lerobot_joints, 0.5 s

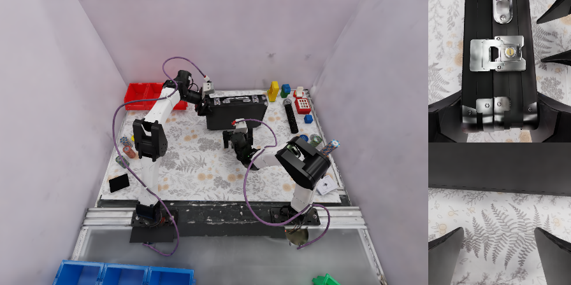R joints 43 107 44 37 35 12, 389 -75 47, 93 7 -36, 10 -99 6, 90. L joints -15 134 128 -55 56 58, 481 48 163, 5 -87 -49, -100 -4 -3, 58. Camera -125 23 849, 51 2 -86, 0 -100 -3
{"right_j1.pos": 42.6, "right_j2.pos": 107.0, "right_j3.pos": 43.7, "right_j4.pos": 36.8, "right_j5.pos": 35.0, "right_j6.pos": 12.2, "right_grip.pos": 99, "left_j1.pos": -14.5, "left_j2.pos": 133.6, "left_j3.pos": 127.7, "left_j4.pos": -54.7, "left_j5.pos": 56.3, "left_j6.pos": 57.6, "left_grip.pos": 64}

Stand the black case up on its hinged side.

{"right_j1.pos": 43.2, "right_j2.pos": 110.3, "right_j3.pos": 44.9, "right_j4.pos": 43.4, "right_j5.pos": 41.7, "right_j6.pos": 14.4, "right_grip.pos": 100, "left_j1.pos": -14.7, "left_j2.pos": 135.8, "left_j3.pos": 129.0, "left_j4.pos": -57.7, "left_j5.pos": 60.6, "left_j6.pos": 61.0, "left_grip.pos": 20}
